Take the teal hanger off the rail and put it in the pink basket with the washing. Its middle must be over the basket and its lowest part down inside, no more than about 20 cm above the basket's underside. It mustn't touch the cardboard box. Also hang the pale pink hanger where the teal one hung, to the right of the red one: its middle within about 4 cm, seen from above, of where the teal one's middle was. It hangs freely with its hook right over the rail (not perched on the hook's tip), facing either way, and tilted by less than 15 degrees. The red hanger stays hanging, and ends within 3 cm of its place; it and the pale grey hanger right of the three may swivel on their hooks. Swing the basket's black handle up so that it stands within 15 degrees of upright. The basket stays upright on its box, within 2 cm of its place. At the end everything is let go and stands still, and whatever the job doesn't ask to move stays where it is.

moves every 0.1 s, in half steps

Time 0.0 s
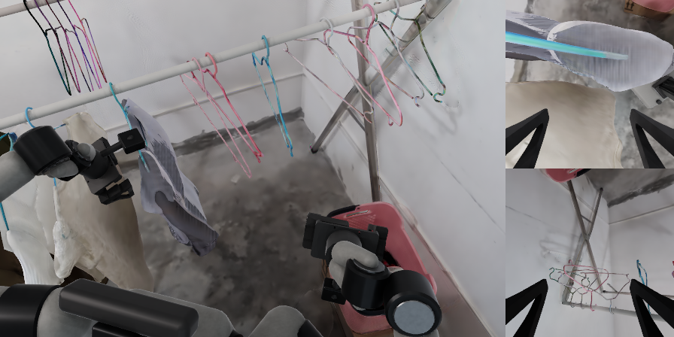C552 R526657331518562576404495526089e541679240 L407657366511594531552522417089e352611292

R501498523505488498476
R502500547510474499476
R504494568514462496487
R500488580518456496500e525504566
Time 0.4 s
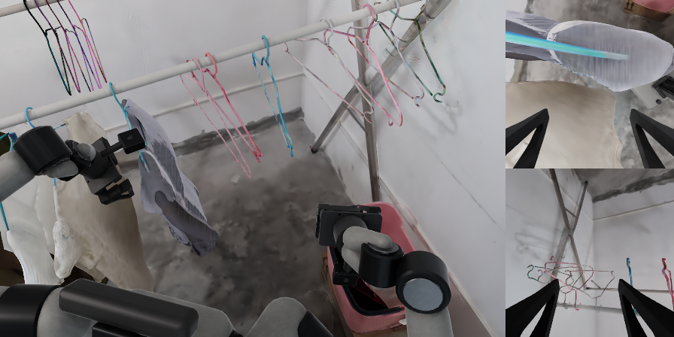C552 R527657342501557582400494506064e544680249 L407657366511594531552522417089e352611292

R495482588519454494500e524512590
R489482592519452494500
R466470591517460493500
R448458588515468497500e496502621
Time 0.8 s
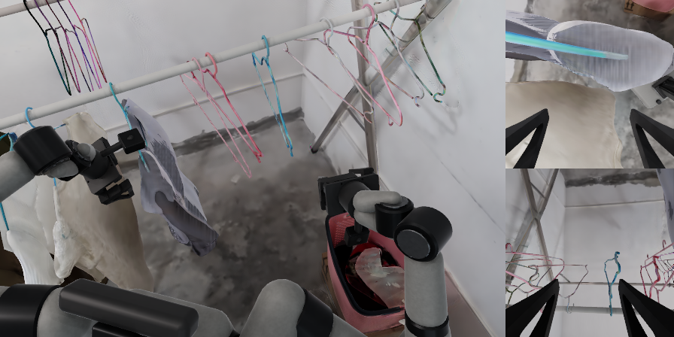C552 R524656361478550584403498476065e547683270 L407657366511594531552522417089e352611292

R430458573506478497500e523440549
R427468567497490496500
R433478552492496493500
R446478545495498493500
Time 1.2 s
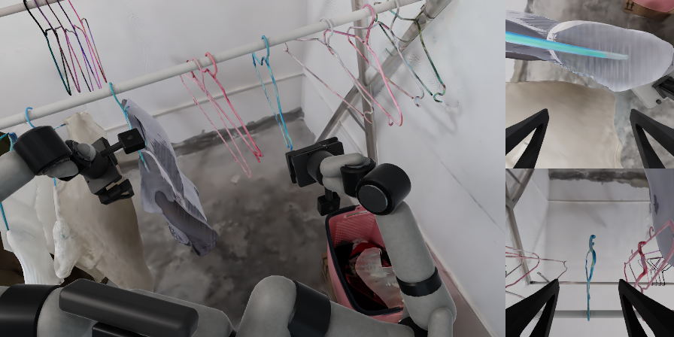C552 R508651374471552581405499467065e551669277 L407657366511594531552522417089e352611292

R475484525
R496490507e505472496
R508498502e503486490
R504506500
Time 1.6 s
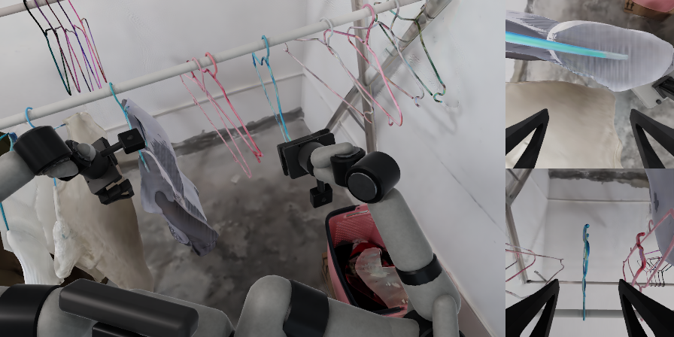C552 R506648376472552581405500468065e553662278 L407657366511594531552522417089e352611292

R502506501
R502504501
hold
hold
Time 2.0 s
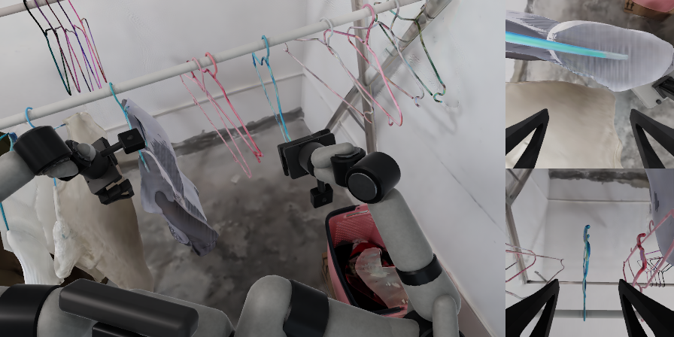C552 R507649376472552581405500468065e552663278 L407657366511594531552522417089e352611292

R496518520498502499500
R491534541
R489534549501504503500
R488526551503504504500
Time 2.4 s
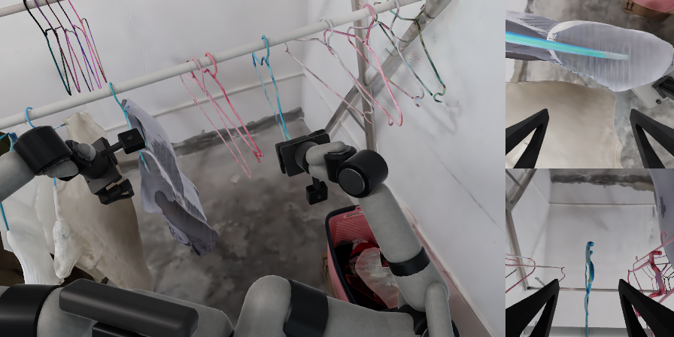C552 R505657383474554580405500469065e551665282 L407657366511594531552522417089e352611292

R489522544502504501500
R492520539
R496506523
R500498509
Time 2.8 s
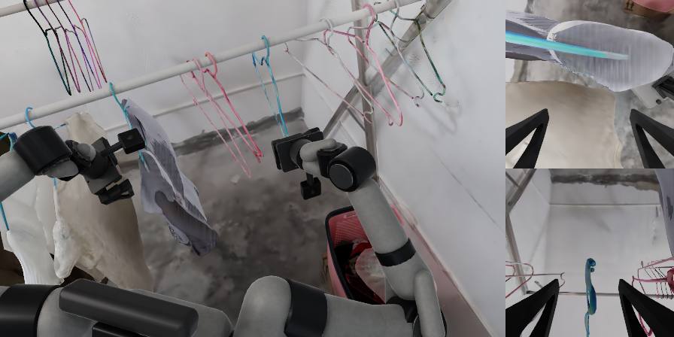C552 R504661389475554580404500471065e549668287 L407657366511594531552522417089e352611292

R501494503
R501494503
R501494503
R501494503
R501496503
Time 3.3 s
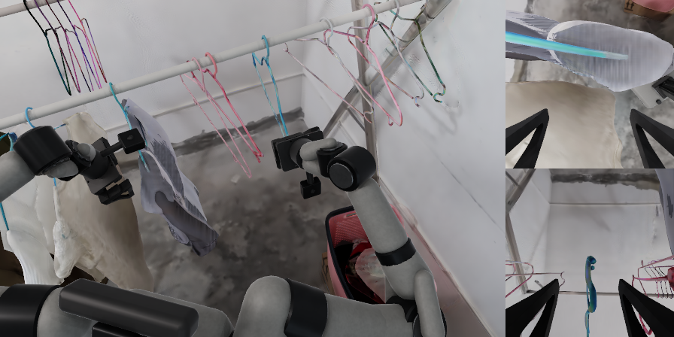C552 R504660389475554581404500471065e549668287 L407657366511594531552522417089e352611292

hold
hold
hold
hold
R500500500500502500460
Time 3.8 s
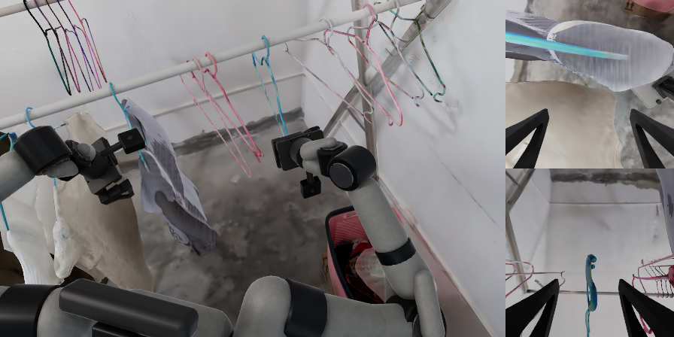C552 R504660390475553581404500471058e549668287 L407657366511594531552522417089e352611292

R500500500502504501460
R501500498500502500460
R497502496500500500470
R497504496500500500486
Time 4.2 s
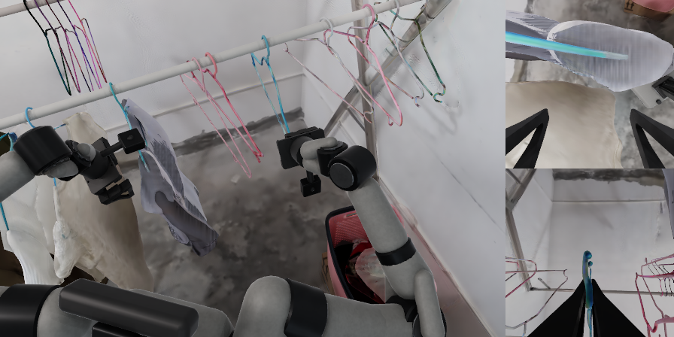C552 R504659390477552582404500473006e549668287 L407657366511594531552522417089e352611292

R497502496500500500495
R498502499500500500495
R500504500498500499495
R502490496
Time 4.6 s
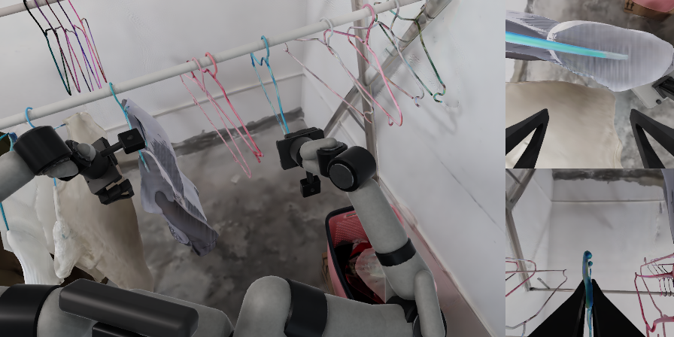C552 R504659390476552582404500472006e549668286 L407657366511594531552522417089e352611292

R504476493
R505466487
R511460488
R513468480
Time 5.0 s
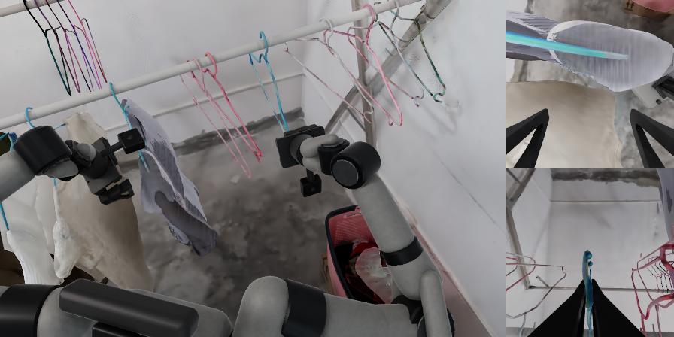C552 R504654387476553581404499472006e551664285 L407657366511594531552522417089e352611292

R514480474
R516494463
R513510452
R509548466e497556473
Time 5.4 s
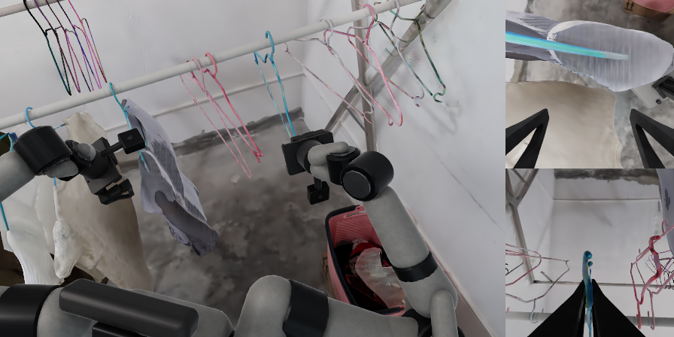C552 R507652379477552582404501473006e552664279 L407657366511594531552522417089e352611292

R505584482e485586485
R500610504488500500495
R497606519483500498495
R500606530479504497495
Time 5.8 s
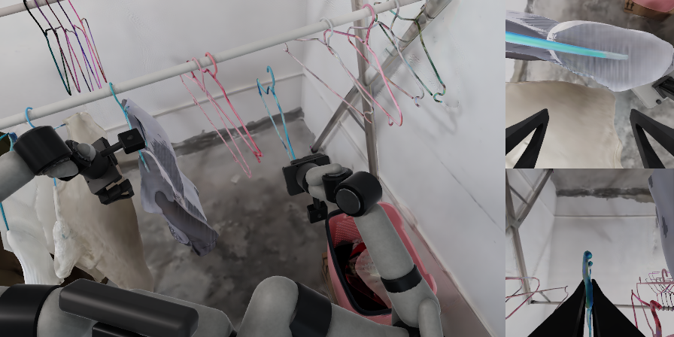C552 R507674380478561576404500473006e550675278 L407657366511594531552522417089e352611292

R512610536477510501495
R531608535481524506495
R543606530486532508495
R553612515486536513495
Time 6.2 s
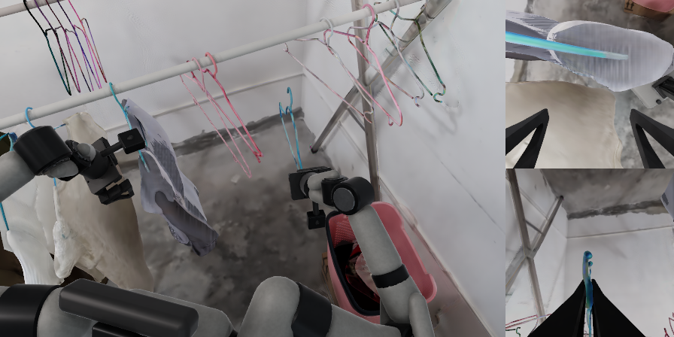C552 R513696385487570571401493489006e547681278 L407657366511594531552522417089e352611292

R558622502482538515495
R564614483482538513495
R568604467482536513495
R573594446480530512495
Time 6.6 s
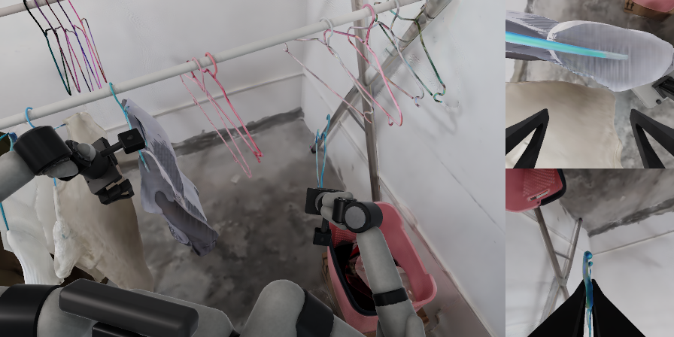C552 R526718381497577563402484515006e545689271 L407657366511594531552522417089e352611292

R579590434479528509495
R579584427479528509495e490520444
R578586424479526509495e485522448
R574586422478524511495
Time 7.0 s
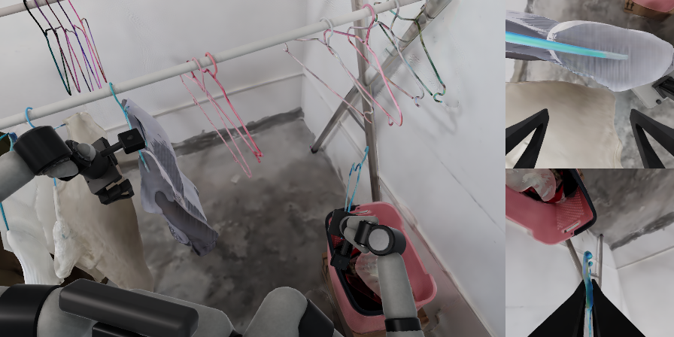C552 R542733367504585552408482536006e543693260 L407657366511594531552522417089e352611292

R573584421478524511495
R571578425479524509495
R571578425481524510495
R560564437485520507495
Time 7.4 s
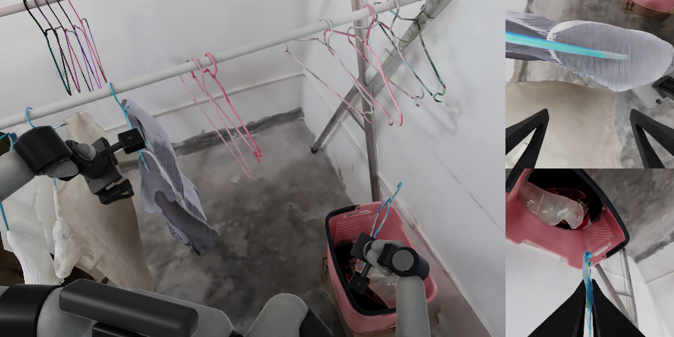C552 R557749352507592539417484553006e542694253 L407657366511594531552522417089e352611292

R547550451487516507495
R522526476493508505495
R510506494
hold
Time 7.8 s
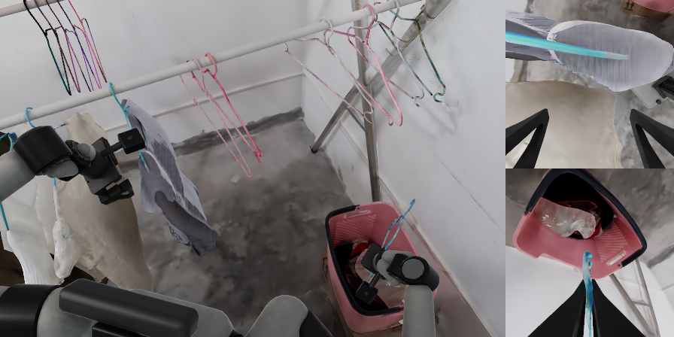C552 R561754347507594534420485559006e541694252 L407657366511594531552522417089e352611292

R500496504
R500496504
R500496504
hold
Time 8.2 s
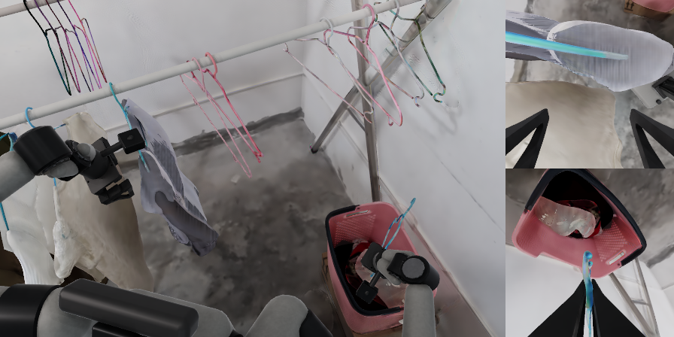C552 R561754348507594534420484558006e541694252 L407657366511594531552522417089e352611292

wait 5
R496532498502498501495
R495564497
R498594495501498498495
R496602495
